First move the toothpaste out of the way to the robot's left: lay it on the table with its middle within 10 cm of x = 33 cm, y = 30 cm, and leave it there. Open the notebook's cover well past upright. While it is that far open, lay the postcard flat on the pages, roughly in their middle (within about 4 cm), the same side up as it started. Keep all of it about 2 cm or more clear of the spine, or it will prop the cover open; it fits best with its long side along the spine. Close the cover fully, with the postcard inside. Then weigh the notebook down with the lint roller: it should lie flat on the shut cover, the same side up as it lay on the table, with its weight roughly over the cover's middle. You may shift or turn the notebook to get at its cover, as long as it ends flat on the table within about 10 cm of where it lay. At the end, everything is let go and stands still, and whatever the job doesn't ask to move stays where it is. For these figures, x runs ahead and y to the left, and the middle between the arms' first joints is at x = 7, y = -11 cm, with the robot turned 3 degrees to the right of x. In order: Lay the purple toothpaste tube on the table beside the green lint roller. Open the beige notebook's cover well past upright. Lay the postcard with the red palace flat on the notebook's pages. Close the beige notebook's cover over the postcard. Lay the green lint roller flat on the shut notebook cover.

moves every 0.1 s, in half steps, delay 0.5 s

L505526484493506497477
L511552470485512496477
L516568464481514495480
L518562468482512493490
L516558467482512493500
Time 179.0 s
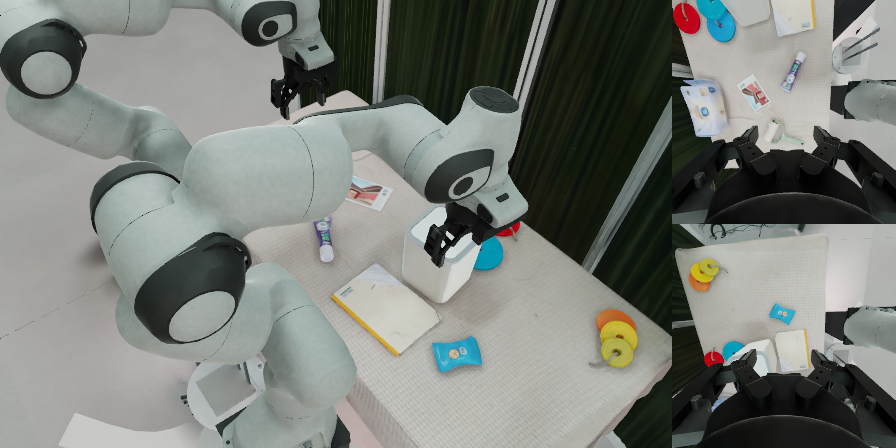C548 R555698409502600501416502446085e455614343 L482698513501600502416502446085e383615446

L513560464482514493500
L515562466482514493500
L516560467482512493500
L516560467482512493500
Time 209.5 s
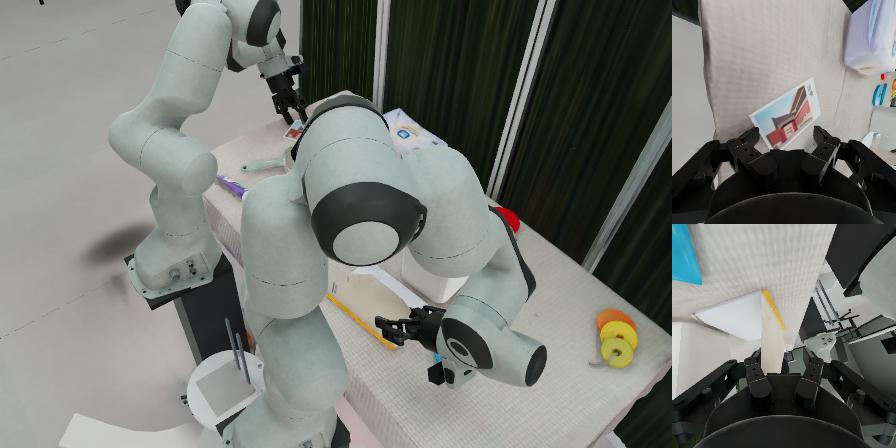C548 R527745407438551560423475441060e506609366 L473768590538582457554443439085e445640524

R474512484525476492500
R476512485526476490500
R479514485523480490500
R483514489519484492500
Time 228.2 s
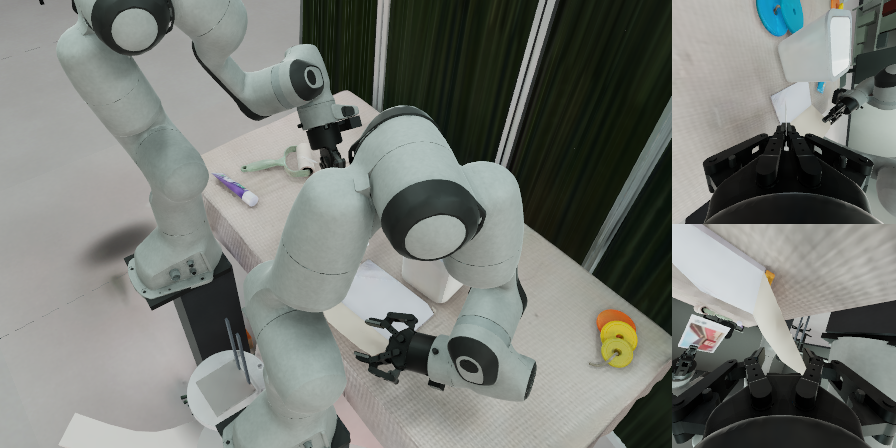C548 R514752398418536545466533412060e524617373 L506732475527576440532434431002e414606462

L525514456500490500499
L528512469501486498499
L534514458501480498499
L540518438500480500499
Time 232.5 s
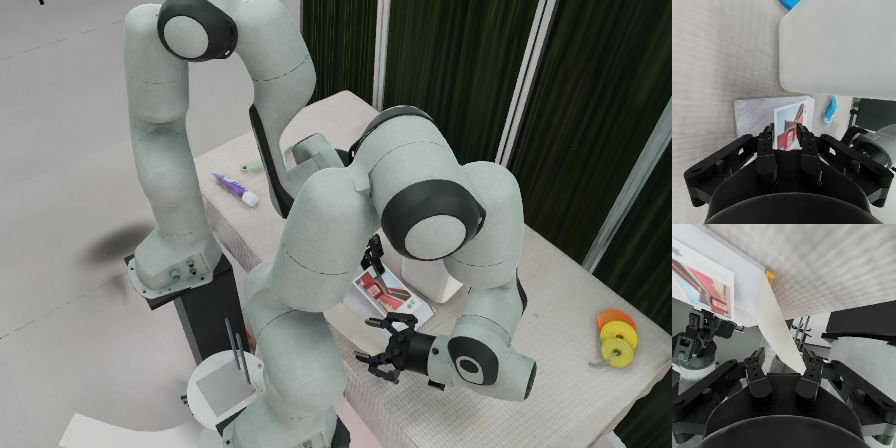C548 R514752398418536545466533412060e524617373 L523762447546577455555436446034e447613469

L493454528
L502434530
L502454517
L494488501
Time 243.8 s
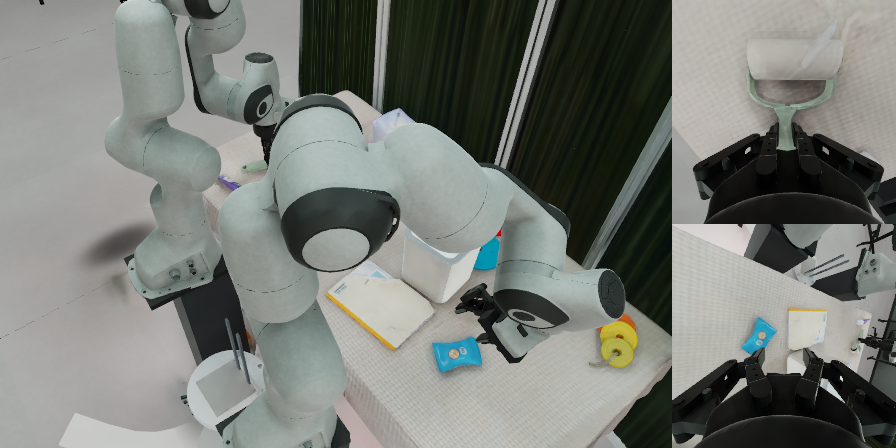C548 R565736397460584537440445559060e497607362 L455770550500600500513500401019e427612493

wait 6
L503456497
L505412494500504500490
L523410472500514500490
L538452451500522500490
L544492446500520500490
L546490453503520500490
L545482451503524500490
L544488446501524498490
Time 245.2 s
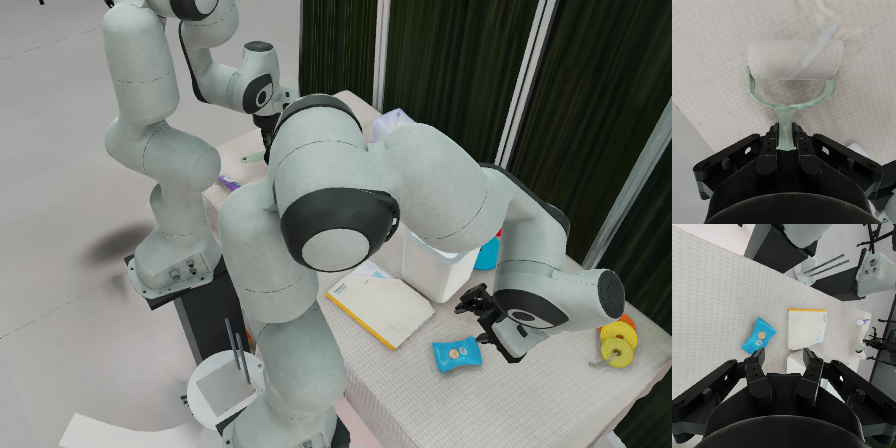C548 R565736397460584537440445559060e497607362 L456759549500600500510500401019e424610486

L544492446501522498490
L543492447501522498490
L544492443503522500490
L539492442501522498490
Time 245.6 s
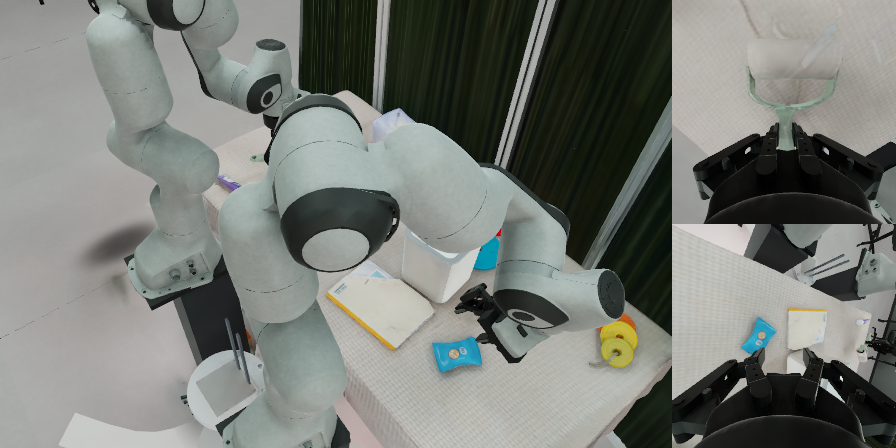C548 R565736397460584537440445559060e497607362 L465755539500600501493501400019e421607476

L536494439501522498490
L536494437501522498490
L523494462501512498490
L519496461501510498490
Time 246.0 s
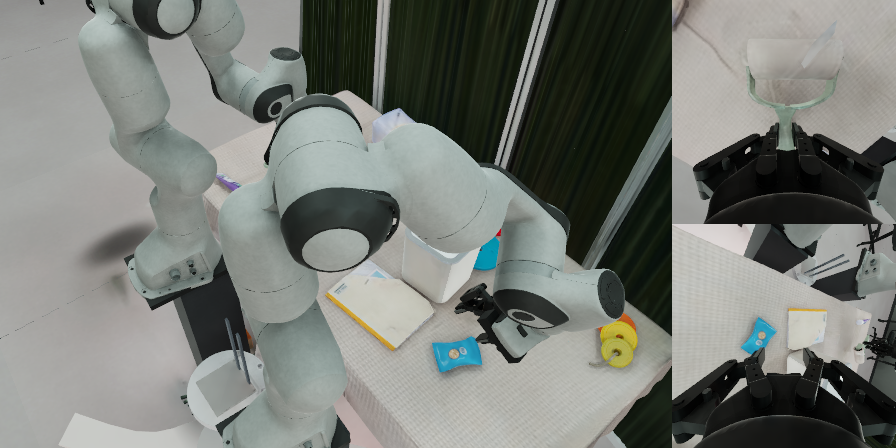C548 R565736397460584537440445559060e497607362 L474754528501600502475502403019e421607471

L522498451501516498490
L532498428501520498490
L520496457501512498490
L513498464500510500490
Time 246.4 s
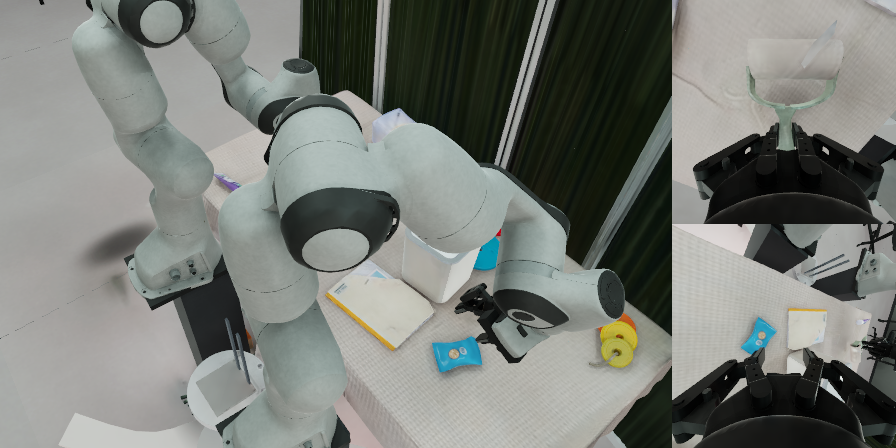C548 R565736397460584537440445559060e497607362 L482753516501600502460503408019e420606467

L518498450500516500490
L526500426501518498490
L515498453501510498490
L512498463501510498490
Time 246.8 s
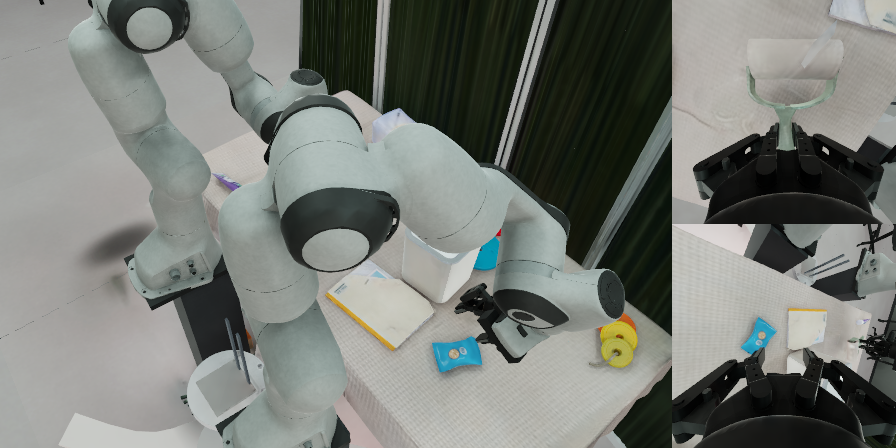C548 R565736397460584537440445559060e497607362 L488753506502600503449503414019e420606465

L519498451500516500490
L528500427501518498490
L515500456500508500490
L515500463500508500490
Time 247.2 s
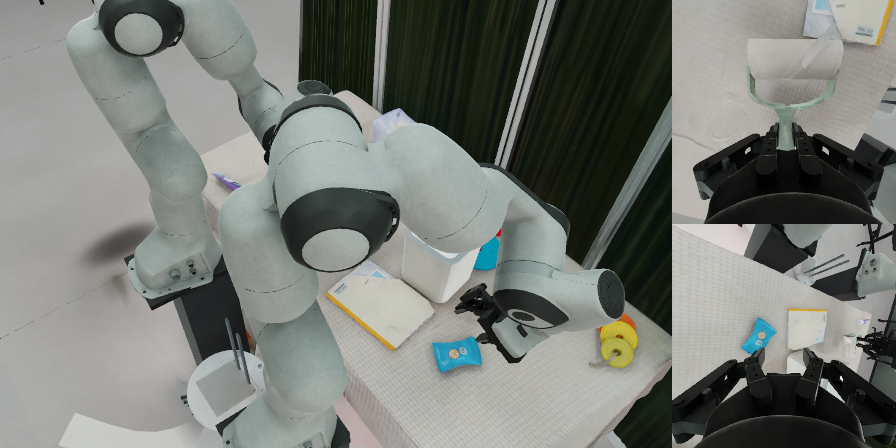C548 R565736397460584537440445559060e497607362 L492754495503600503440504420019e420606463

L522500451500512500490
L529502426501516498490
L515500456503508500490
L516500467502502501490
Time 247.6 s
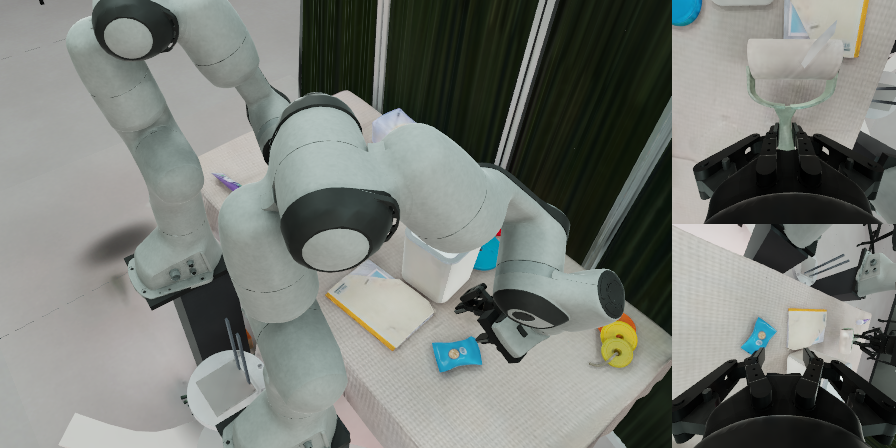C548 R565736397460584537440445559060e497607362 L496754485503600503432504427019e420607461

L525502456502502501490
L536504431500504500490
L518502458
L518500468501496498490
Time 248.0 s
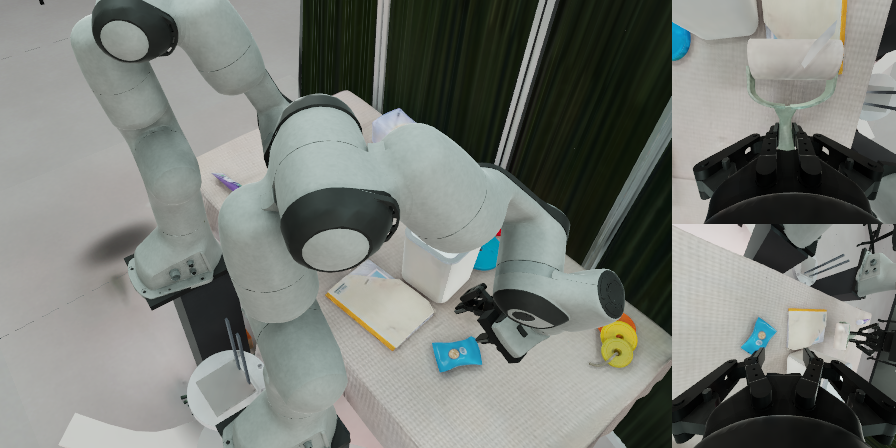C548 R565736397460584537440445559060e497607362 L500754474504600503426505433019e423607461

L527502457503492500490
L539504433500492500490
L524502461
L521502471502494501490
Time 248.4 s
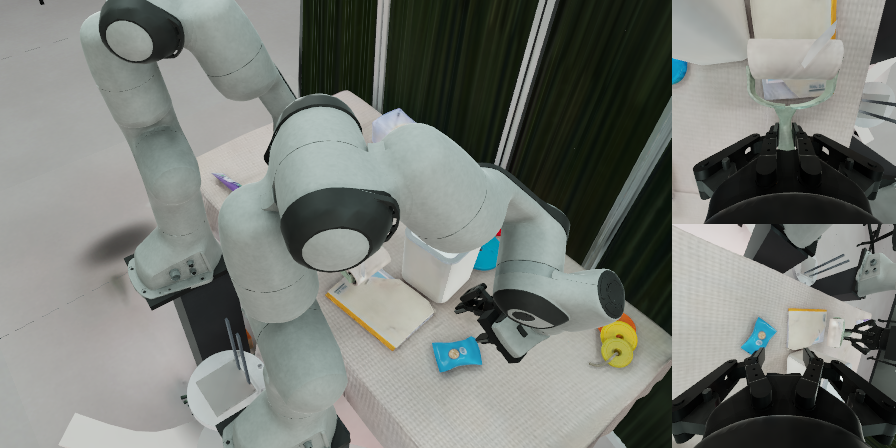C548 R565736397460584537440445559060e497607362 L505755464504600503424505435019e427607461

L527502457503490500490
L539504439502488501490
L525502463502492501490
L514514486503496500490
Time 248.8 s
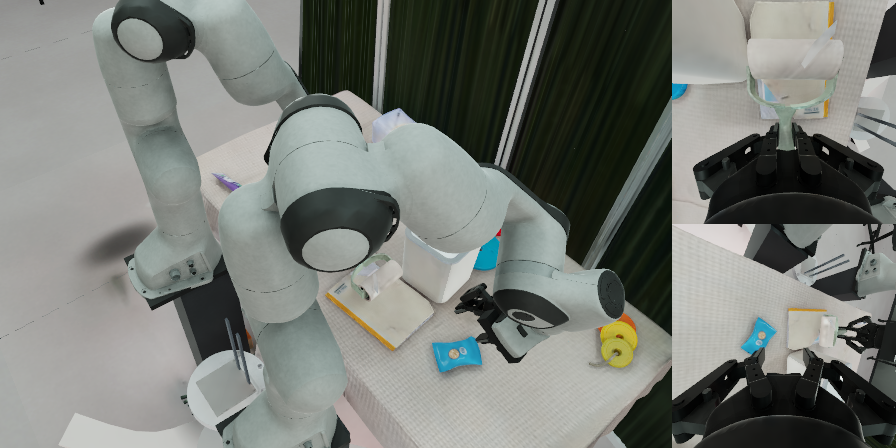C548 R565736397460584537440445559060e497607362 L511756454504600502427505432019e433609462

L509526492501496498490
L513532487
L513524490500496500490
L511512493
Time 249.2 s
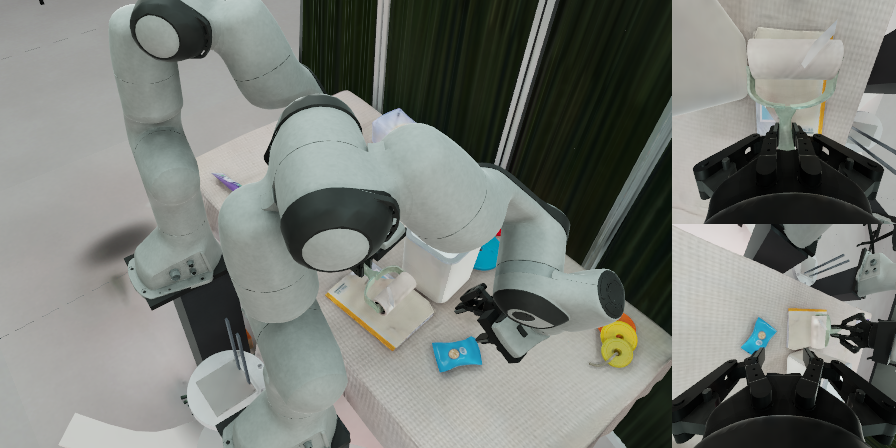C548 R565736397460584537440445559060e497607362 L517757445503600503432504427019e440611465

L506510492
L504506495
L503508500
L500510500
